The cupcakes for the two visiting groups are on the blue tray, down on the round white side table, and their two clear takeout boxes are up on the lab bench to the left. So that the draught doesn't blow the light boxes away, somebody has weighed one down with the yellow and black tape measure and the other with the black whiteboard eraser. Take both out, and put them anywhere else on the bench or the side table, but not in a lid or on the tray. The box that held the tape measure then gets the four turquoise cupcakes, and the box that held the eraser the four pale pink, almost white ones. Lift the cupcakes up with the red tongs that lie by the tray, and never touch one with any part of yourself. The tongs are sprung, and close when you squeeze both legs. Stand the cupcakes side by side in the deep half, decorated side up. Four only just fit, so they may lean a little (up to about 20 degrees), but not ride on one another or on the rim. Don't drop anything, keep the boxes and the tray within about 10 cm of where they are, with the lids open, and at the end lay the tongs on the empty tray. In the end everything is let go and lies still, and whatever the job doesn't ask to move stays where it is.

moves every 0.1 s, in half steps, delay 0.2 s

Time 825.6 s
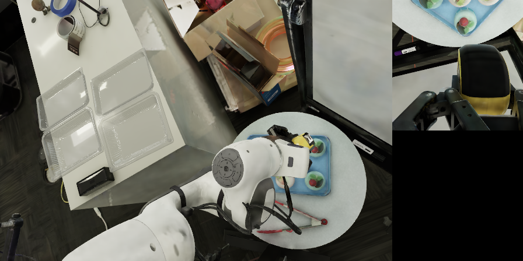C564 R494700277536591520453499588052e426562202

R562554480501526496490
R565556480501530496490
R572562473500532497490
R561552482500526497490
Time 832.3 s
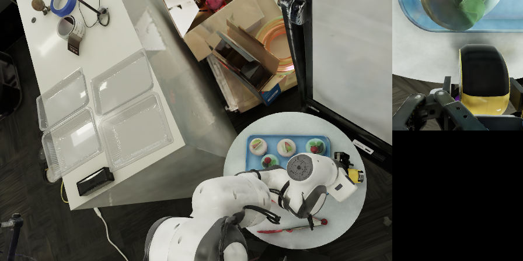C564 R528765257543590495513500599069e442621223

hold
hold
hold
hold
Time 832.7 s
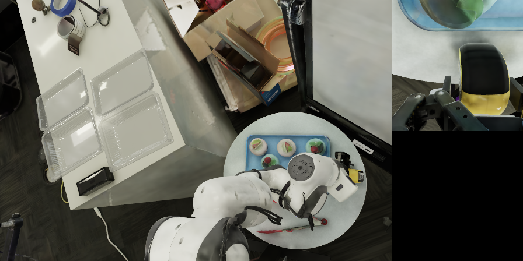C564 R528765257542591495514499599069e443620223

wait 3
R501456501
R501410501
R500370497497498503505
R499342493494496506505
R493358476492494523505
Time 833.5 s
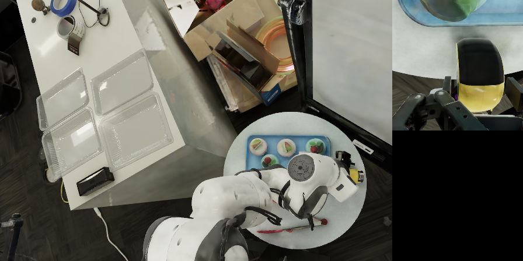C564 R529758259542590496514497599069e443613223

R486384458489492537500
R484430445486490548500
R486462443487490555500
R483486446490488558500
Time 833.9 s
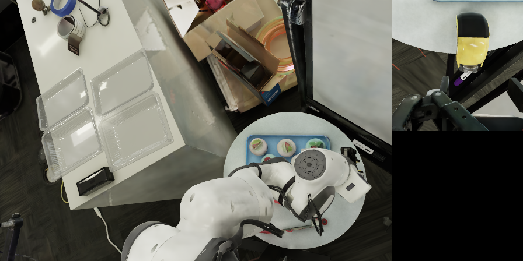C564 R529741256532595494512502599074e449596219

R480498449490488558500
R472506452493488558500
R465510456494490557500
R455514455496492555507
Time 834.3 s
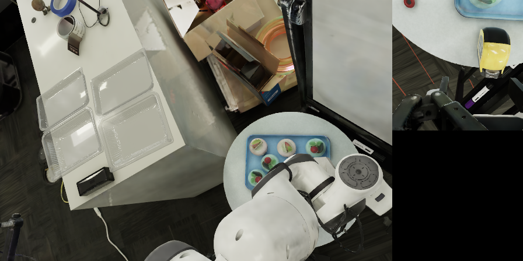C564 R527739248504600491506509599074e465585210

R449516452497494557507
R439520448500498557506
R432520446504502558500
R426522446507506555500
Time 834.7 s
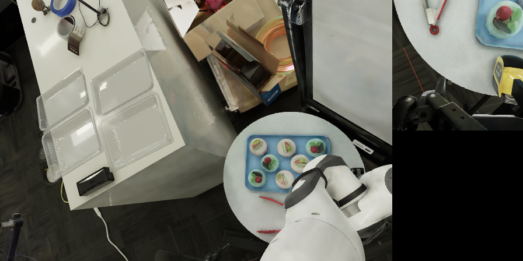C564 R520740239477597489500511599082e476584203

R424524446510510552500
R438524458508510540500
R431528456508512537506
R428528456507512535506
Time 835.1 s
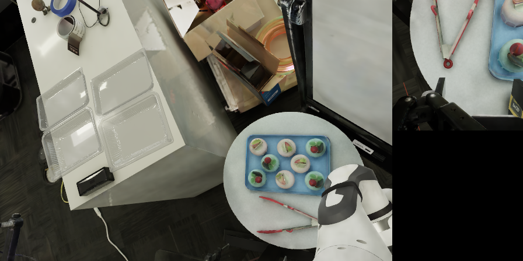C564 R510741231454589494501507600082e485584197

R426526458507512535505
R446522469506510525500
R456520473504510521500
R459516476504510518500
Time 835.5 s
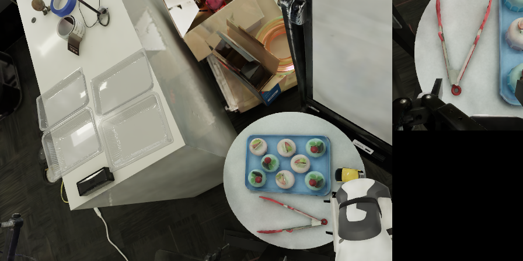C564 R501743225441581501505503600088e490586192

R458516477504510518500
R460516477503508517500
R466516480503508517500
R470516482501508516500
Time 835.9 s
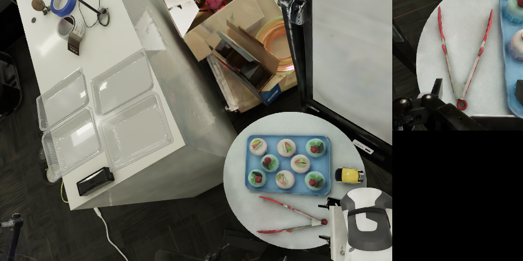C564 R497744223436577505509501600088e493587190

R473516484503508514500
R473516484501508513500
R473516484501508513500
R476516487500506511500
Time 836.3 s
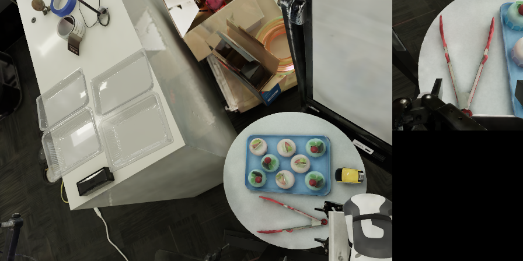C564 R494744221433574508511500599088e495588188

R482514490500504511500
R487514493500504508500
R490512496499504507500
R490512496499504507500
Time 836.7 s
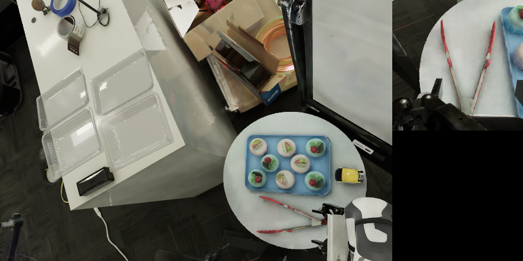C564 R492745220432572509512499599088e495588187

R490514496499504507500
R493514496
R500512497
R506508497
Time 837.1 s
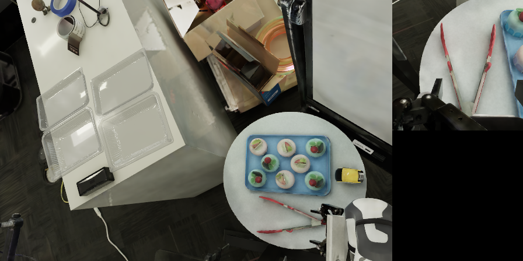C564 R490745219430571510513500599088e496589187

R508504500
R506500500
R503500500
hold
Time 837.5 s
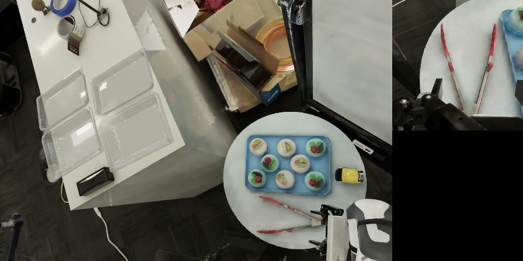C564 R491746219429570510514500599088e496591187

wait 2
R484518501501498513500
R472536503504498527500
R465556504506498540500
R465572504506500545500
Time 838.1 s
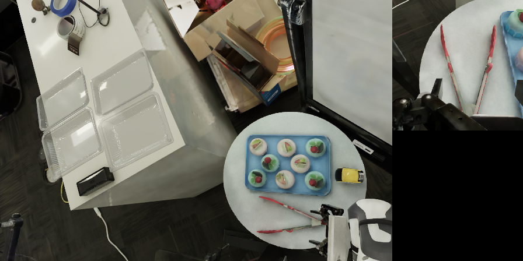C564 R489746220426566510513500599088e498595188

R465586501507500547500
R466588503507500544500
R475574506506500534500
R482566510504500521500
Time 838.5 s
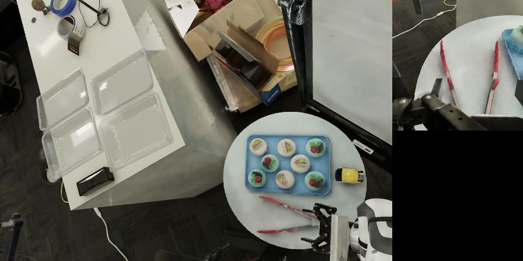C564 R482755219413547512514501599088e501610187

R486554511503498511500
R490542513501498507500
R492532511
R494526508
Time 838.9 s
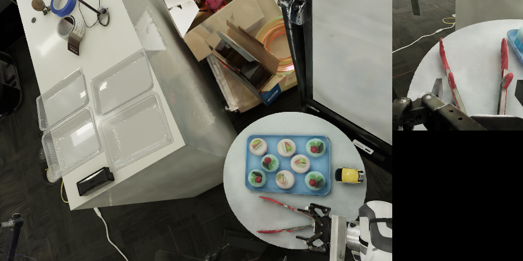C564 R478764220409539514515500599088e503625185

R494524506
R494522503
R494520503
R493520501
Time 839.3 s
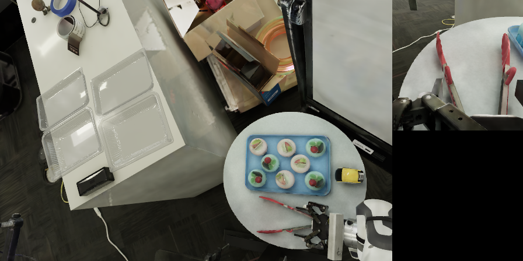C564 R477768221409538514515499599088e502630185

R494518503
R497512503
R497508503
R500506503
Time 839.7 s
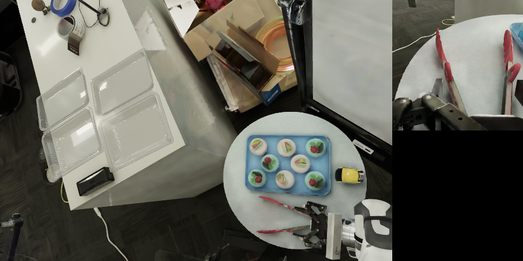C564 R476770221408538514515499599088e502632185

R500504503
hold
hold
hold
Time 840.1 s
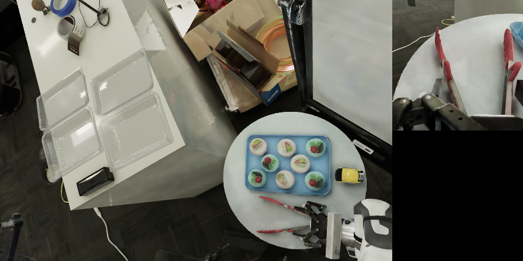C564 R476770221408538514514499599088e502633185

hold
hold
R503502500
hold
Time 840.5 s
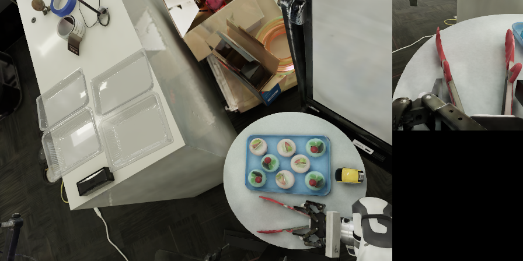C564 R475770221408538512513500599088e502633185

hold
hold
hold
hold
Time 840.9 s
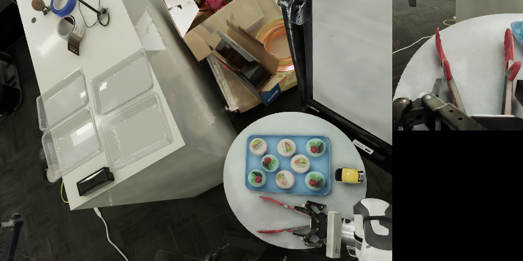C564 R476770221408537513514500599088e502634184

hold
hold
R499500499500498500470
R499500499500498500470
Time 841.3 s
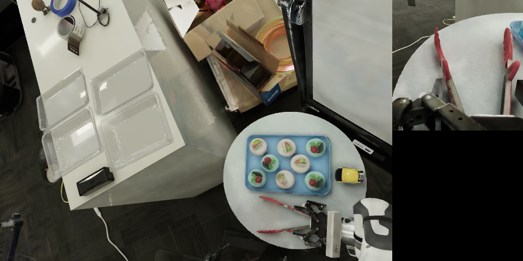C564 R476770221408538513514500599088e502634184

R499500499500498500472
R500500500500498500482
R500500500500500500492
hold
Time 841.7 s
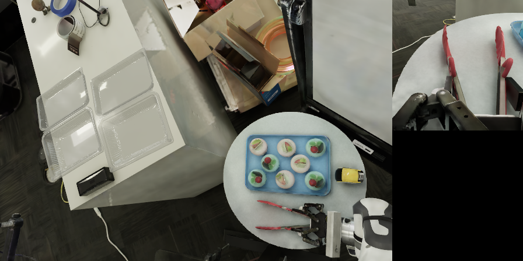C564 R476770221408538513514500599057e502634184

hold
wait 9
R501456499499500484500
R501410499496500470500
R499366499493498456500
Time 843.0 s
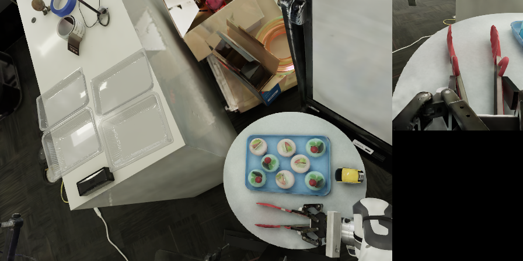C564 R476770221408538513514500599058e502629185

R490324496493498451500
R483344489496496462500
R475338480496496462500
R473342476494496458500
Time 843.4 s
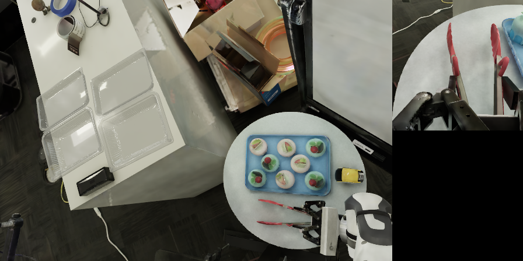C564 R479757225419557511514500599058e499609189

R483350492494494452500
R492352508494488446500
R503376531496484451500
R513400547494482455500
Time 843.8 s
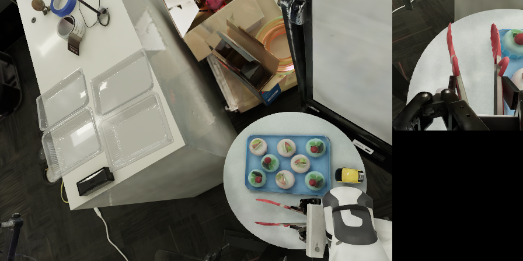C564 R479739228433574507510499599058e488583192

R518430541496482462500
R527452541496480465500
R535466544497480466500
R537472540497482469500
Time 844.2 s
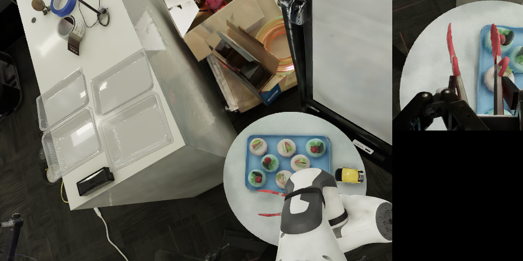C564 R481727239449586501501499600058e474569194

R541472552500480469500
R542470562501478465500
R538472555501480470500
R535472561504478467500
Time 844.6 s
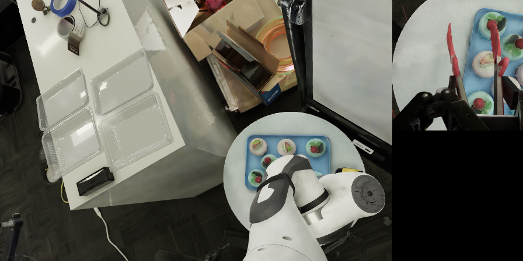C564 R486725248464593497490499599058e467567197

R538472566504476465500
R534476551504480470500
R534478557504478467500
R540480562507476465500
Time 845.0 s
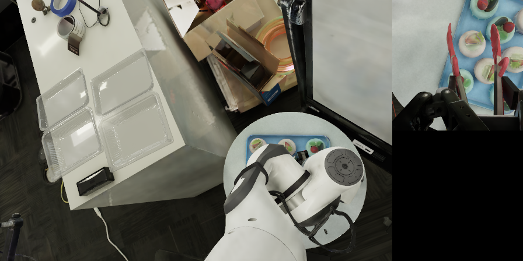C564 R490722259480598497479499598058e461567200

R535484544506482472500
R534490548507480470500
R540494551510476467500
R537498540507480473500
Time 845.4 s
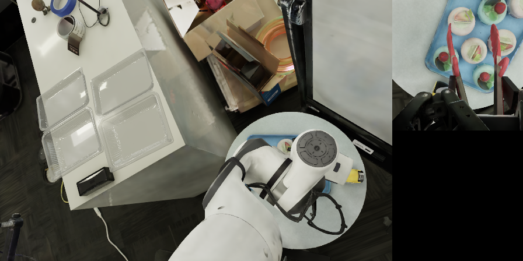C564 R493718268495600500468499595058e455567203

R534500540507482473500
R533502538508482475500
R534502537510482473500
R528502525507486479500
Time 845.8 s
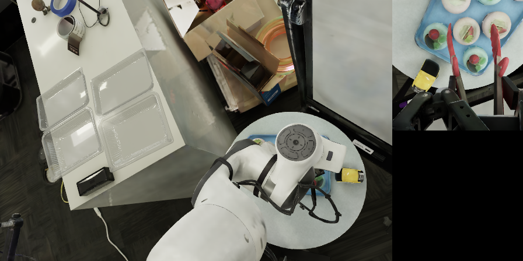C564 R497717276509599505459499591058e450569206

R527504521507488482500
R525502517506488483500
R527502516504490484500
R525502514506490486500
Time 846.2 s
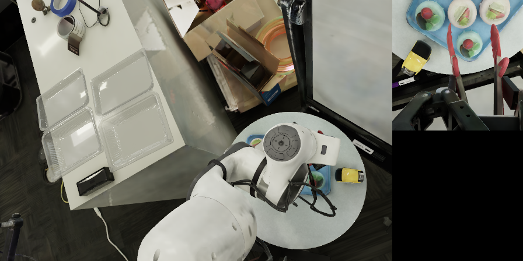C564 R499717280517598511452499588058e447571208

R524502513506490486500
R524502513506490486500
R523504511504490487500
R520504506501494490500
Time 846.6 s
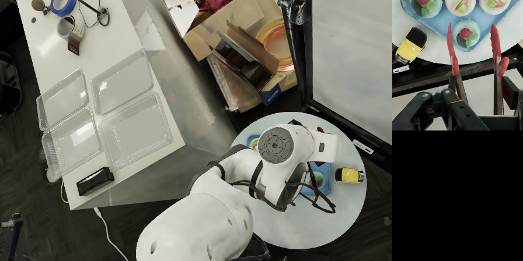C564 R501717283523596515448499586058e446573209

R516502501500496494500
R514502497
R514500497
R514500494
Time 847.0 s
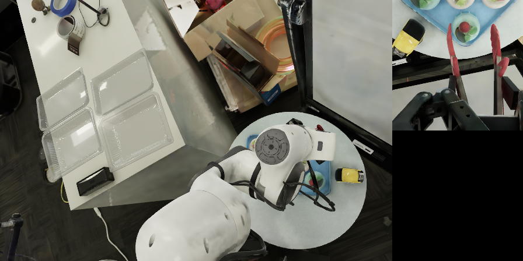C564 R502718285525595516447499585058e445574210

R514500494
R511502494
R507502496
R503502497
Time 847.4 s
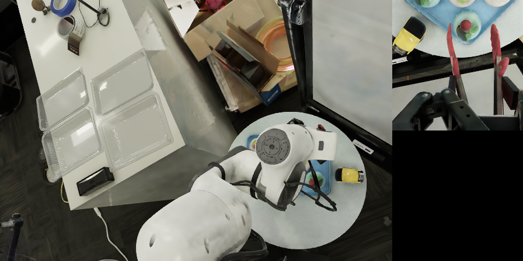C564 R503717284526595516446500584058e445574210

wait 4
R516518510
R530536521
R531556523
R523570520
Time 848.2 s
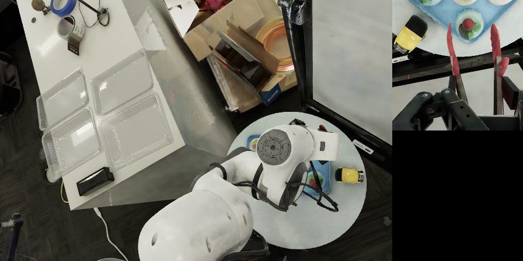C564 R505718284526595516446501584058e446576211

R511570517
R503552517
R499542516
R496534516
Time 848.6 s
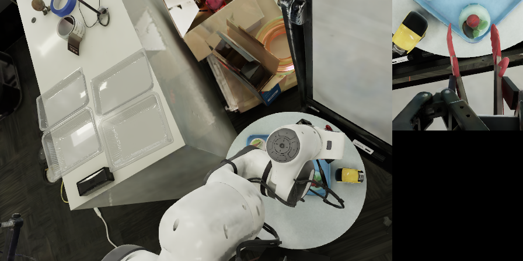C564 R508727285527595515446502584058e448582214

R496530513
R497526511
R497526511
R497524511
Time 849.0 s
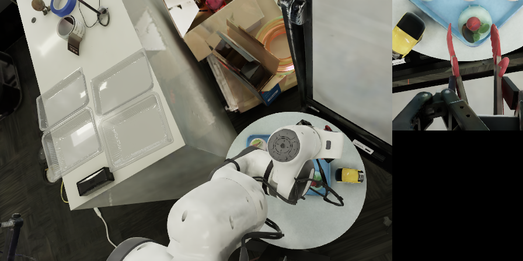C564 R508732286527595515446502584058e449586216

R496524510
R496524510
R496518507
R497512508
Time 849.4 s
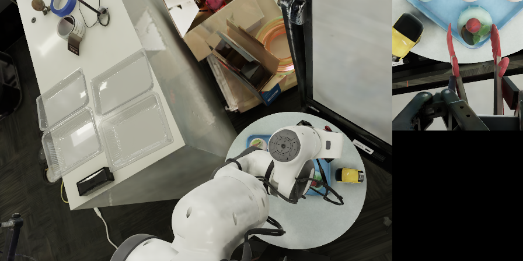C564 R508734286527595515446502584058e449588217

R497508508
R497504508
R496504507
R496504507
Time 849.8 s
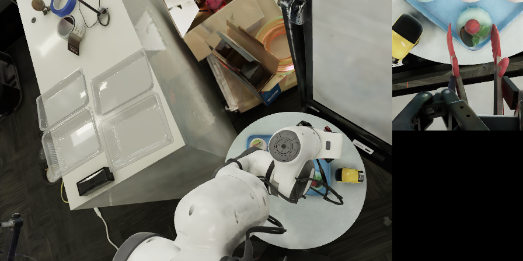C564 R508735286527595515445502584058e450590217

R496504507
R496504504
R499502501
hold
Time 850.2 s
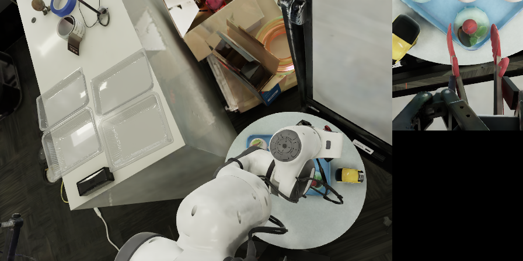C564 R508736287526595516446500584058e450590217

hold
hold
hold
R500500500500498500478
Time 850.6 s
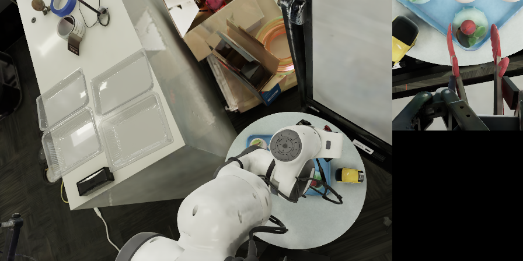C564 R508736287526595516447500585058e451590217

R500500500500498500478
R500500500500498500480
R500500500500498500485
R500500500500500500485
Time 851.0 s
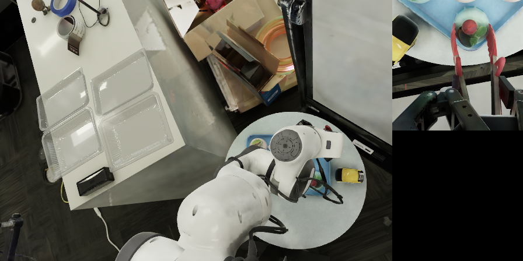C564 R508736287526595516446500584051e451590217

R500500500500500500485
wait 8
R500452500
R500404500
R490358501500496500490
R479328493497492500490
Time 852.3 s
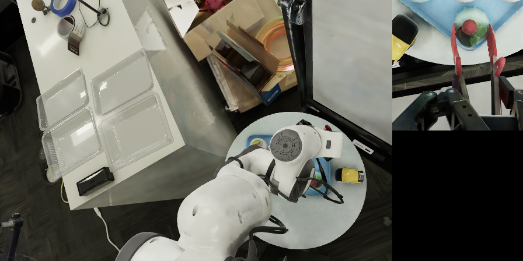C564 R508734289526595518446499584051e450587216

R472364477493494501490
R445370476492484503490
R425378479490476501490
R409374486492466500490
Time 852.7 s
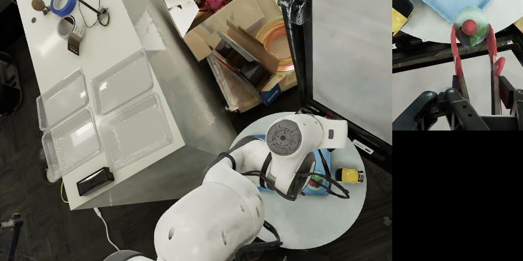C564 R507713293526594522442497582051e448575211

R398364491492462500490
R393360491492458500490
R394360490490458501490
R393362489490456501490
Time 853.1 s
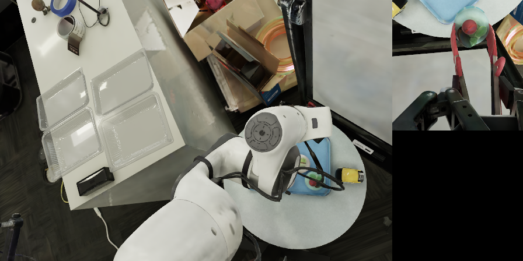C564 R495696298522594526428498570051e443564203

R394364490492456500490
R394366490492456500490
R394368490492456500490
R397370490493456499490
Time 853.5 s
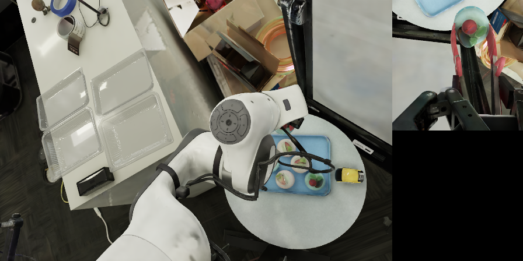C564 R480676303516594530415498552051e440553192

R398370491492456497490
R401372494492456497490
R402372499493456496490
R404372503493456496490
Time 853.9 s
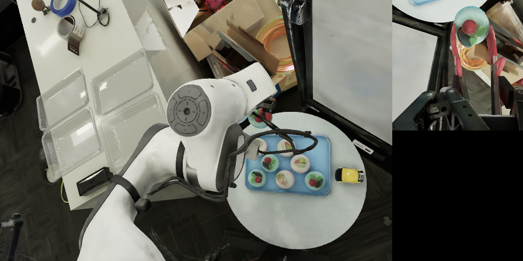C564 R465657306509594532405498532051e438546182

R405374504494458497490
R405374507493458499490
R404376508493458499490
R397380507493456499490
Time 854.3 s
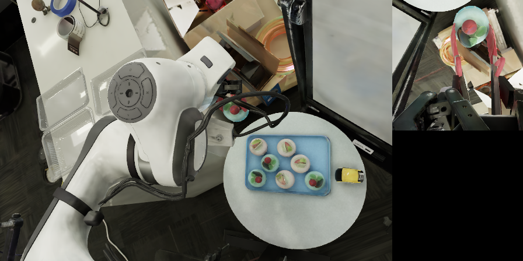C564 R450638309503594533400500509051e436543175

R390386506494454500490
R378398500494454500490
R374406496494452500490
R381428489493458499490
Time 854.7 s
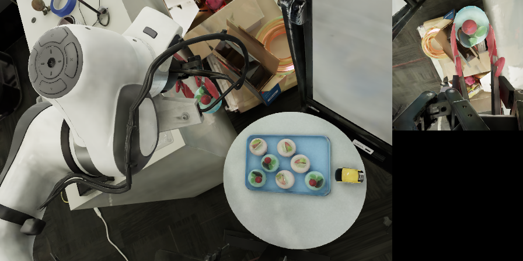C564 R434620312496594533401500486051e434541172

R394446484493462499490
R405458482493468499490
R432474483494476500490
R434480482494478500490
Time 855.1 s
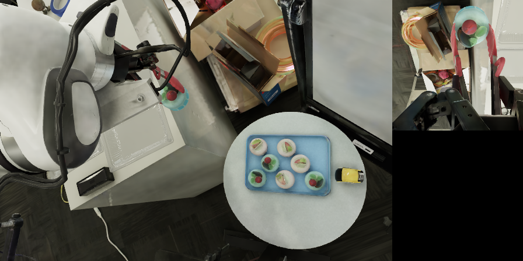C564 R416610312489594531406501465051e432541172

R428486479493476499490
R415486475493474499490
R428488479494478497490
R426494477496478499490
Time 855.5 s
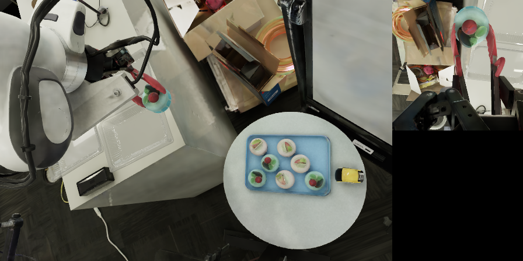C564 R406608310485594529412501453051e430541172

R424498475496478499490
R415502472493476499490
R431502476493482499490
R428506473493480499490
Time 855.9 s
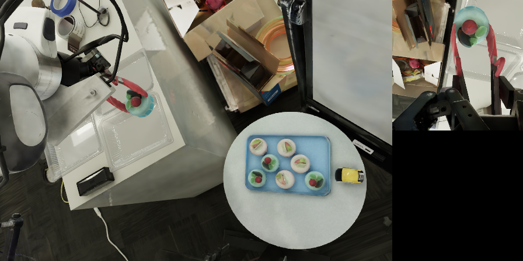C564 R394607308482594528418501443051e429541171

R425508473496478499490
R415510472496476499490
R431508476494482497490
R428508476494482497490
